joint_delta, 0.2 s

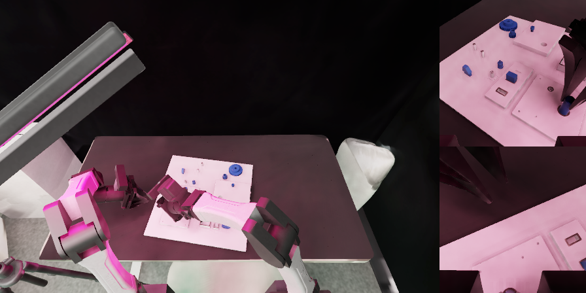R joints 56 118 86 -17 0 1, 290 170 53, 37 53 -76, 81 -59 -1, 13. L joints 28 111 76 -65 61 101, 347 286 76, 33 -82 -48, -93 -37 0, 28. Camera -89 2 882, 65 -1 -76, -3 -100 -1

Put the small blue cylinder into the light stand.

R498494496501497500519 L500500500500500500501
